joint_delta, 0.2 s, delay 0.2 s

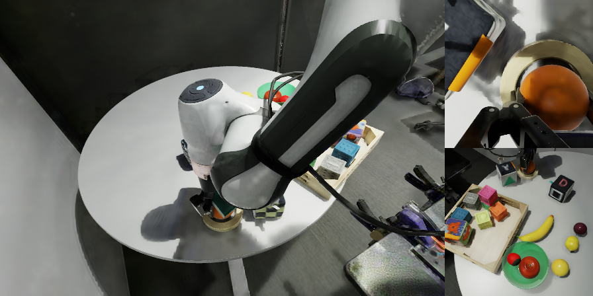R joints 40 40 5 -108 -6 148 36, 444 442 35, -1 0 -100, -24 97 0, 64. Camera 164 528 547, 65 -25 -72, -44 -89 -9

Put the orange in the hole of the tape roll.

R500495500496500499500460
